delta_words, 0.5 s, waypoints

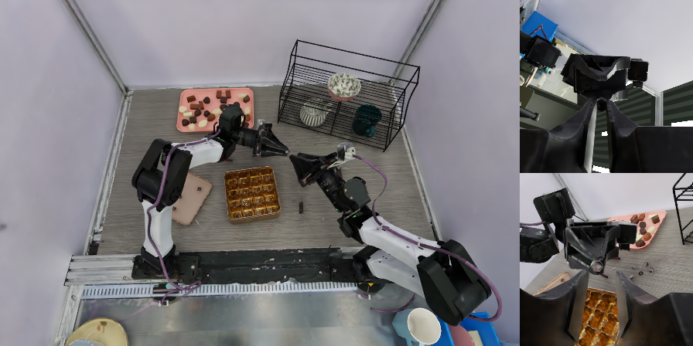R 105 715 415, -53 -14 84, 70 48 53, 30. L 64 730 447, 98 7 -21, 18 -82 55, 12. Camera 939, -1 89 45, 100 1 0

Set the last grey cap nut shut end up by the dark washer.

R left 3 up 15 near 1 tipaway 2 tipleft 2 open 1 L right 4 up 13 tipaway 2 cw 2 tipright 2 close 12
